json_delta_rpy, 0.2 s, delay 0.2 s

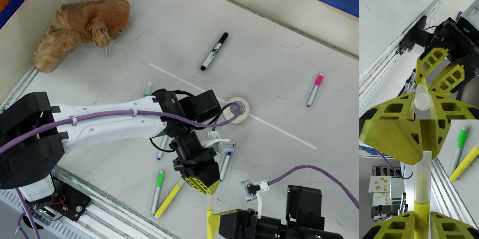R 144 -85 132, -30 91 -29, 21 -23 -95, 14. L 194 -46 137, -53 -79 -31, 17 -46 87, 13. Camera 148 2 758, 24 13 -96, 48 -88 0

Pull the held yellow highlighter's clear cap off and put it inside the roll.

{"right": {"position": {"x": -9.1, "y": -3.2, "z": -2.5}, "rotation": {"roll": -1.2, "pitch": 2.6, "yaw": 0.3}, "grip": 0.00}, "left": {"position": {"x": 13.0, "y": 3.1, "z": 0.1}, "rotation": {"roll": 0.0, "pitch": -2.1, "yaw": 1.3}, "grip": 0.00}}
